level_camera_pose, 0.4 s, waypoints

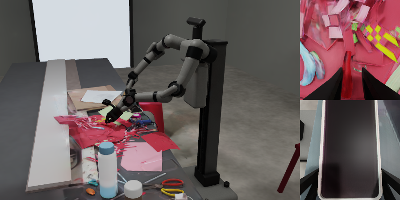R -129 819 2098, 23 76 -60, -94 1 -34, 81. L -268 797 1798, -65 72 24, 33 -1 94, 28. Camera 841, 0 34 94, 100 0 0
R468705774523576440406501466081 L433699700435572524533499594028

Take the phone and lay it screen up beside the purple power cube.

R467705775522576440406500466040 L432700699434571523532499595028
